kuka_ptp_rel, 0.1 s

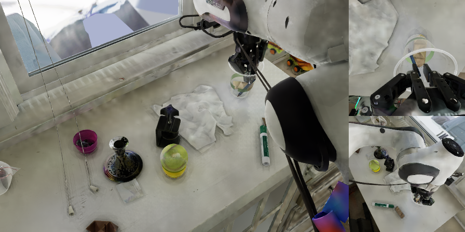R joints 21 26 -36 -89 7 99 145, 601 -122 76, -23 -9 -97, 34 -94 0, 20. Camera -6 360 744, 62 -26 -74, -39 -92 0

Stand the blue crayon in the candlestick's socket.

PTP_REL {A1 0.12, A2 -0.20, A3 -0.05, A4 -0.30, A5 -0.04, A6 0.12, A7 0.17}
GRIP(18.2)
